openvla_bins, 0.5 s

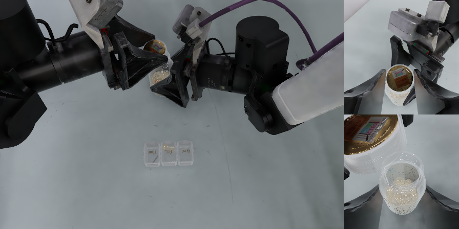R -21 -75 522, -92 -20 34, 35 -83 44, 50. L -28 -105 425, 89 -38 27, 45 82 -35, 39. Camera 459, -3 -48 -88

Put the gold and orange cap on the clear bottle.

128 128 128 128 128 128 26 128 128 128 128 128 128 0
